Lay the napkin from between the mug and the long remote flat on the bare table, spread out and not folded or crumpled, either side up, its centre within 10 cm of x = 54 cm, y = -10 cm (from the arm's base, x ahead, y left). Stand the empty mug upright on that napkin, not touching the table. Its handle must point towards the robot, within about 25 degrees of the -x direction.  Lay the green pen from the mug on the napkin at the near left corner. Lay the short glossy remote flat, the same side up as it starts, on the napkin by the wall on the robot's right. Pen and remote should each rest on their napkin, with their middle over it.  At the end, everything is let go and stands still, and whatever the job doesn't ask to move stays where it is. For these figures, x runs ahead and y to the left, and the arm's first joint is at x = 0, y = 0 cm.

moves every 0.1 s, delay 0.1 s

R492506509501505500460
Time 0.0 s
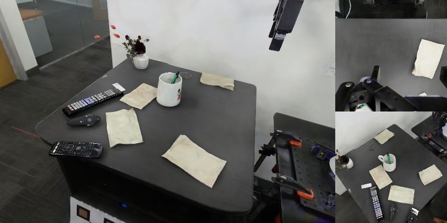C539 R566538364505600499464501407087e675454326

R483512517502511499460
R470521532504524498460
R460528544506534497460
R453530551509543496463
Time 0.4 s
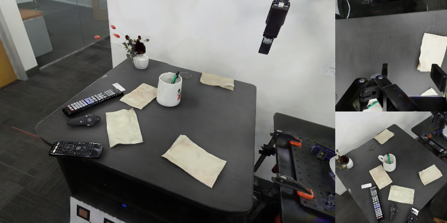C539 R562542368504600500451501413061e670452327

R449532552510549495471
R448531550512553496481
R449529549512555497490
R450528548513556498500
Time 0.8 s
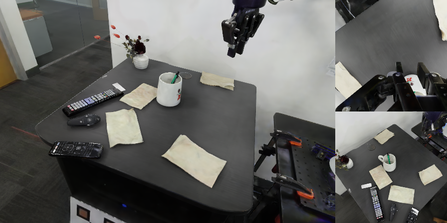C539 R550551382508599506416510447028e651450333

R450527548514557499500
R450527549515557501500
R449528549515556502500
R448530550516554503500
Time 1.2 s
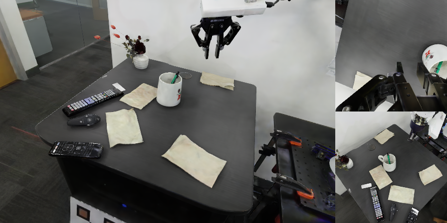C539 R538560394514598513401514503027e632452342

R447531552516553503500
R448530551514546503500
R451529550512540502500
R460523541509530500500
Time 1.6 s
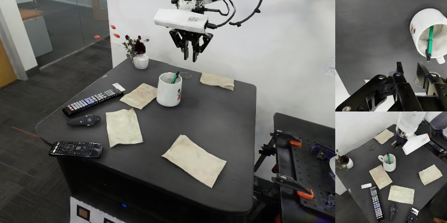C539 R524569407517597519415505552027e616459351

R468516532508521499500
R478508520505513499500
R487501511504507498500
R494496506503504498500
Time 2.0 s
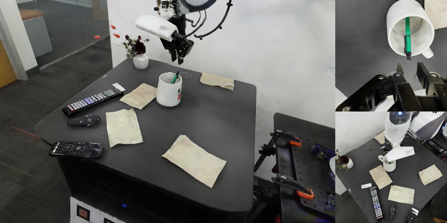C539 R516576416520596520427500569027e605467357

R498494503502502498500
R499494503502501498500
R500495502502501498500
R500497502
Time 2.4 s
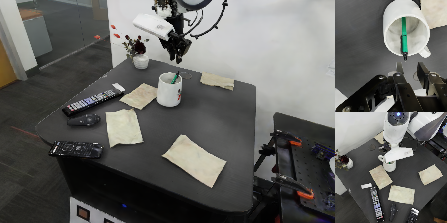C539 R515575417520596521429500570027e604468357

hold
hold
hold
hold
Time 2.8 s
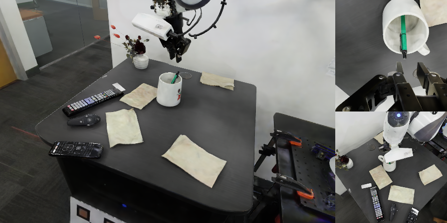C539 R515574417522595522429500571027e603469357

hold
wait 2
R498513499503500497500
R496527498505499495500
R496543499508499492500
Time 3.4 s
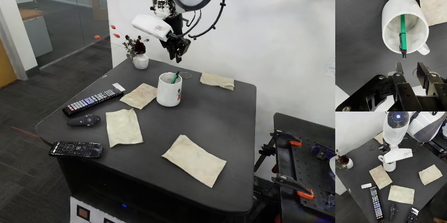C539 R515575418523595523429500570027e602470357

R496554500509499491500
R498554503507499493500
R499550506504500497500
R498538508
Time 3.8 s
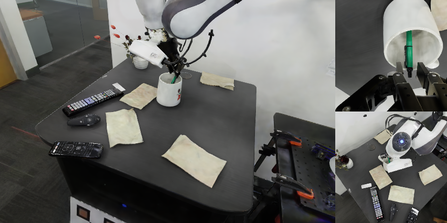C539 R515590416531590531428501570027e595476357

R498528508
R496515506
R495507503
R495502501
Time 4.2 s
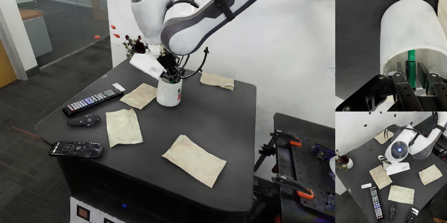C539 R516598418533589532429501570027e591480358

R495501501
R496502500
R498502500
R500502500
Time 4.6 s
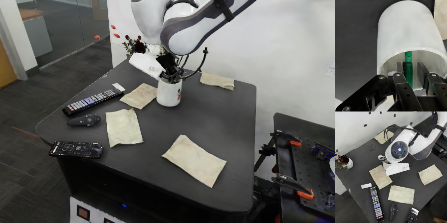C539 R515598419531589532429500570027e591480358

R501502500
R502502500
R502502499
R502501499
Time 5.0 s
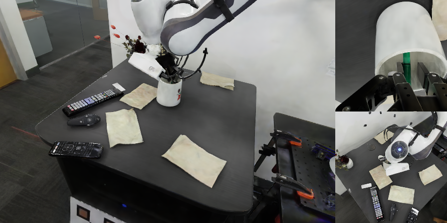C539 R514599419530590532428499570027e591480358

R502500499
hold
hold
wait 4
R500498499499500500472
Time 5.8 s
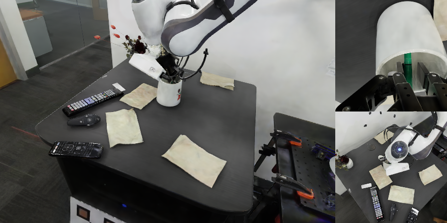C539 R515599419531590532429500570027e591480358

R500498499499500500472
R500498499499500500476
R500498499499500500485
R502485500499500499485
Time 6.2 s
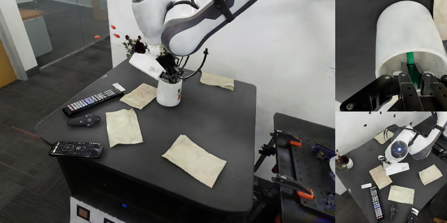C539 R515599419531590532429499570015e591480358

R504472501499500499485
R507447504
R511427505
R512425501495496497490
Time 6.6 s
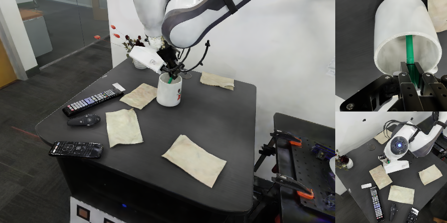C539 R515591421530590533429498570015e594477357

R511432496492493497490
R511455474487486496490
R511475453484481495490
R512495434480474494490
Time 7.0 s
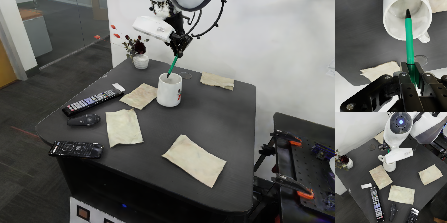C539 R517571419529591530423503564015e602469355

R513505424478468494490
R515512423476464494490
R514515426475462495490
R513519431474460497490
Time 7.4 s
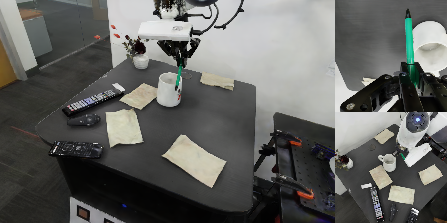C539 R519572397527594518408520535015e607464351

R512522434473459498490
R511525436473458499490
R509527437473458499490
R508531438473458500490
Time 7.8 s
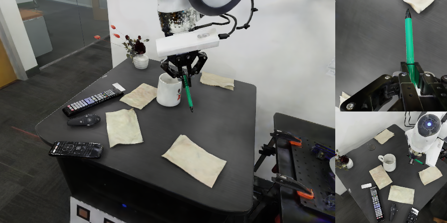C539 R523578377526596504404526489015e610461349

R506533439473459500490
R505538444475462501490
R502543448476465501490
R500547456479470501490
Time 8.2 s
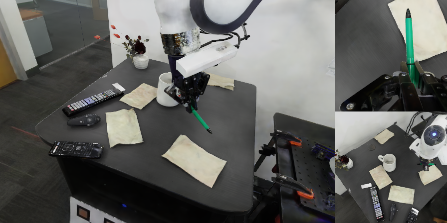C539 R526587358528595491418519446015e609462348

R498549462481474501490
R496549472483479501490
R495548479485483501490
R494544488488489501490
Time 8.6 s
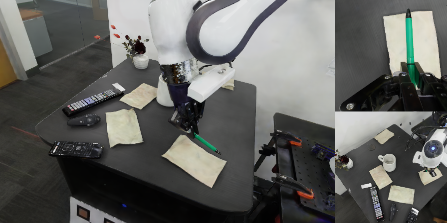C539 R528600347532593483436508424015e603466351

R492540493491492501490
R491532497494496501490
R489525498496498501490
R489516499497499501490
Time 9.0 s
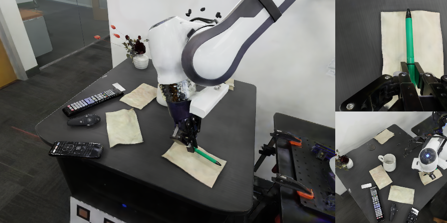C539 R529611345533592479442502418015e598471354

R489510500
R490506501
R491504501
R491504501
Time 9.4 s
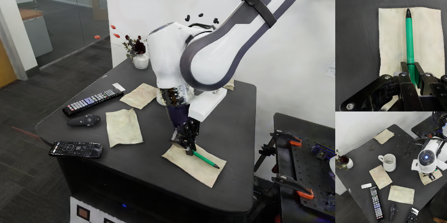C539 R528613344533592478443501418015e597473355

R492504501
R493505501
R495504500
R498503500
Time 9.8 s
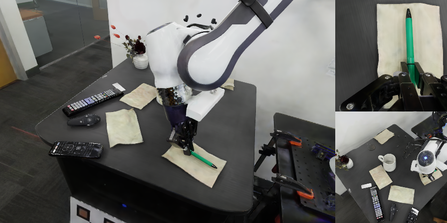C539 R527614345532592478443500418015e596474355

hold
hold
R502498501
R502498501
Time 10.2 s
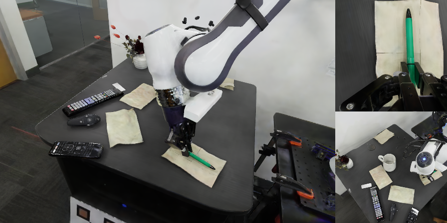C539 R526615345532592477443499418015e595475356

R502498501
R502498500
R502498500
R502498500
R501498500
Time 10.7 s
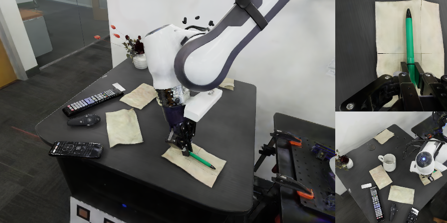C539 R526615345532592477443500418015e595475356

R501498500
hold
hold
hold
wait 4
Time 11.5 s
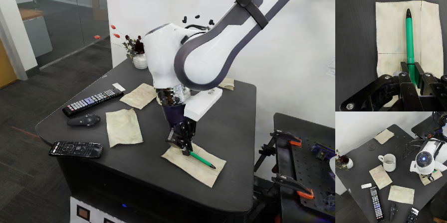C539 R526614345532592477443500418015e595475356

hold
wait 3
R501500500500500500540
R501500500500500500540
R501500500500500500540
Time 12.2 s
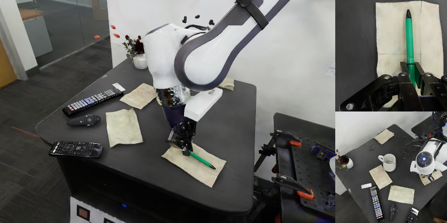C539 R526614345533592477443500418020e595475355

R500500500500500500540
R500487500500500500538
R500474500500500500529
R487458500501497504521
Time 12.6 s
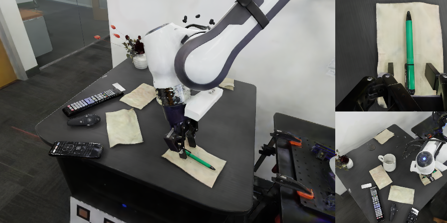C539 R526613345533592477443500418055e596474355

R475447499501495507512
R454452497502491512500
R437461496503488515500
R425477496504486517500
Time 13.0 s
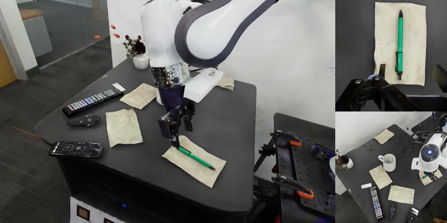C539 R519600345526594480448497415072e600469352

R418491498505484518500
R413503500507483520500
R410511501507483520500
R408515502508483520500
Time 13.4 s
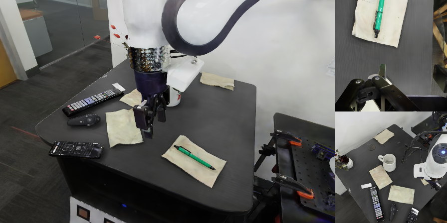C539 R498592343510599488462493408072e598471349

R406516503508483520500
R405515504509483519500
R404514504509484518500
R409512504508487515500
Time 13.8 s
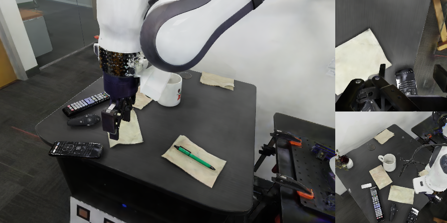C539 R475592342492600496480494402072e589479348

R414511504507489513500
R429510505505493510500
R441510507504495507500
R460511508503498504500
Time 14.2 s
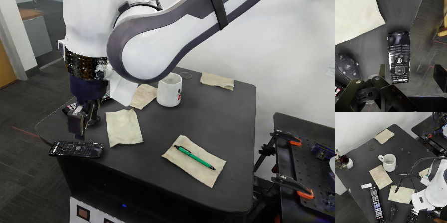C539 R455592340481598500492498400072e581489346

R473512510503499502500
R483511510
R488511510
R491510509
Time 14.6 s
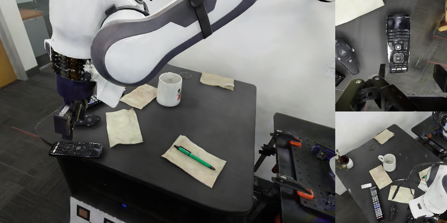C539 R449592340478598500494499400072e578495345

R493510509
R493509507
R494506505
R496503503
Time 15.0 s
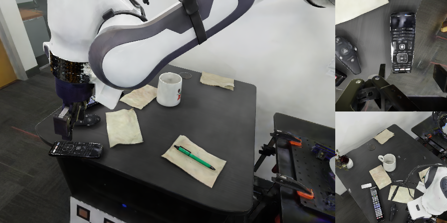C539 R447595342478598502494501400072e577497345

R498499501
R500498499
R501497499
R502498498
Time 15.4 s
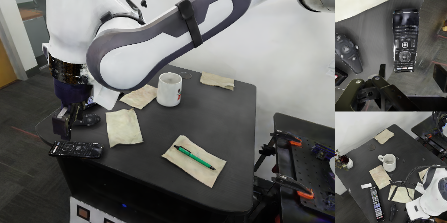C539 R446595343478597502494501400072e576499345

R503499498
R503499498
R503499498
R503499499
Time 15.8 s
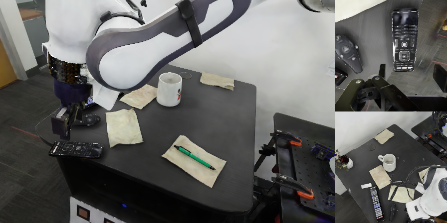C539 R446595343478597502493501400072e576499345

R503499499
R503499500
R503499500
R501513500499499497500
R499527500499499495500
R496540499499498493500
R491550499499497492500
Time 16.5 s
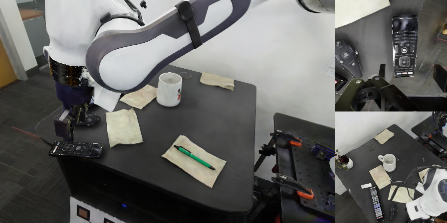C539 R448598343482598502493501400072e575501345

R487551498499496495500
R485548499499497498500
R485539500499497500500
R487530502
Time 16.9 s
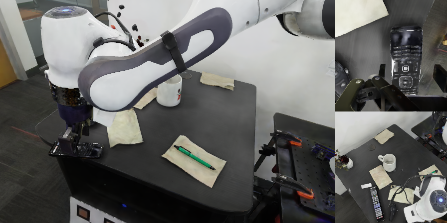C539 R449611342489599501494501400072e571512344

R488518503
R489509502
R490504502
R491503501
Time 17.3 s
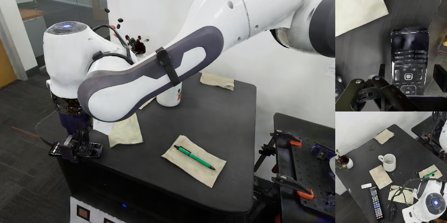C539 R447616342489599501494500400072e570518343

R492503501
R493504501
R494503501
R496500501
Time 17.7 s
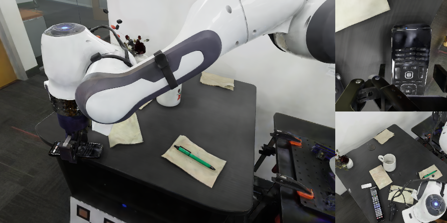C539 R446617342489599501496501400072e570520343

R497498500
R499497500
R500498500
hold
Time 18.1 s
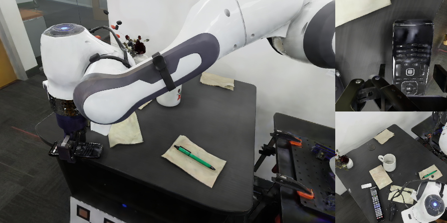C539 R445617342488599501496500400072e569521342

R502500500
R502500500
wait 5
R502500500500500500460
R502500500500500500460
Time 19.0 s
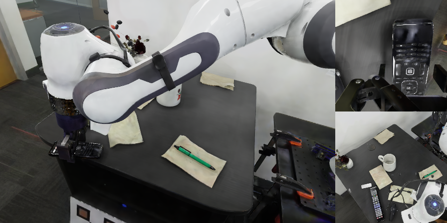C539 R445617342488599501496500400070e569521342

R501499500500500500460
R501498500500500500460
R500484500500500500460
R501471500500501500460
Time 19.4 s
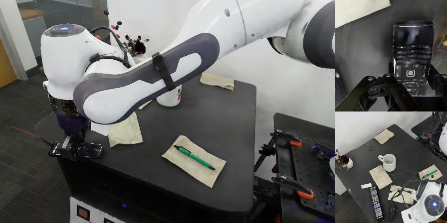C539 R445617342488599501496500400049e570521342

R513456511500501500460
R526445522
R546445538500502499490
R561448550499503499490
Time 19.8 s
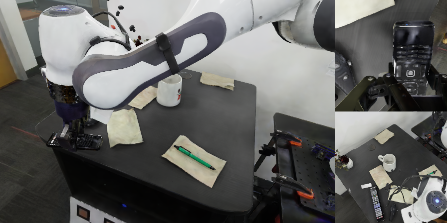C539 R447608345487599501496501400049e572512345

R573457555499503499490
R580463555
R583469552499502500490
R582472548499502500490
